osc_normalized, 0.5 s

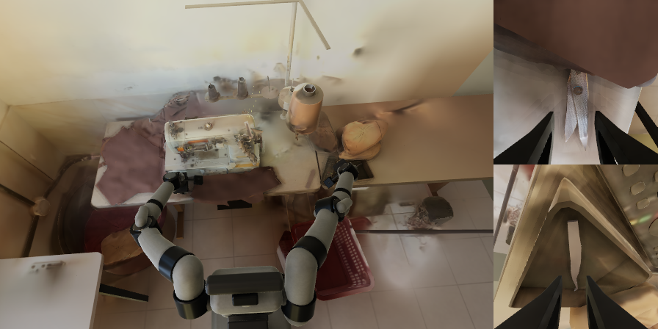R 532 -520 49, 29 -36 -88, 87 49 9, 20. L 520 286 18, 1 0 -100, -100 -4 -1, 33. Camera -84 -18 1304, 49 -1 -87, -7 -100 -2

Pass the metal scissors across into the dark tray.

[-0.010, 0.016, 0.057, -0.001, -0.005, 0.001, 0.56, 0.003, -0.003, -0.018, 0.000, 0.000, 0.000, 0.24]
